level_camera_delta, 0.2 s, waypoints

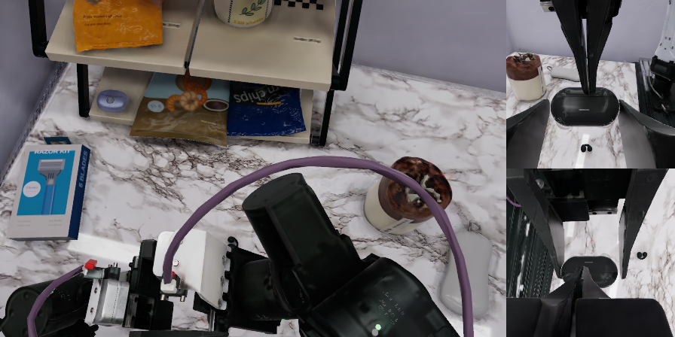R -40 514 47, -75 66 1, 6 6 100, 0. L -42 549 48, 96 -26 -5, -5 -1 -100, 69. Camera 777, 0 92 39, 100 0 0

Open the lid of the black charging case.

R506512500503501501500 L501500499500501500459
